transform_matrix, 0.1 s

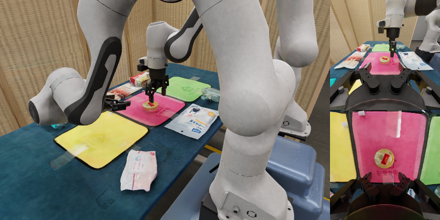R 470 3 76, 0 0 -100, -1 -100 0, 85. L 514 193 130, 0 -96 -28, -100 0 1, 85. Camera -68 691 520, 51 -70 -50, -81 -59 0
right matrix: 1.000 -0.006 0.004 0.470 -0.006 -1.000 0.000 0.003 0.004 0.000 -1.000 0.076; gripper: 0.085
left matrix: 0.005 -1.000 -0.001 0.514 -0.284 0.000 -0.959 0.193 0.959 0.005 -0.284 0.130; gripper: 0.085

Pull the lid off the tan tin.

right matrix: 1.000 -0.001 0.001 0.471 -0.001 -1.000 -0.003 0.005 0.001 0.003 -1.000 0.073
left matrix: 0.001 -1.000 -0.001 0.515 -0.276 0.001 -0.961 0.193 0.961 0.001 -0.276 0.128
